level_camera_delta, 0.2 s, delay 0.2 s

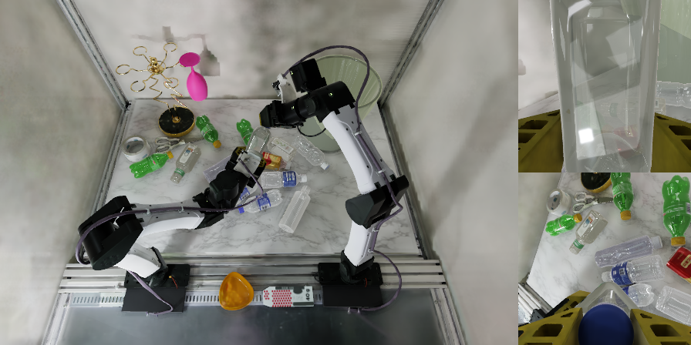R 29 635 531, -63 73 28, 77 52 37, 29. L -14 731 485, 39 9 92, 88 27 -40, 50. Camera 965, 1 87 50, 100 -1 0

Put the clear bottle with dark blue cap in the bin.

R499500500500500500492 L500500500500500500534
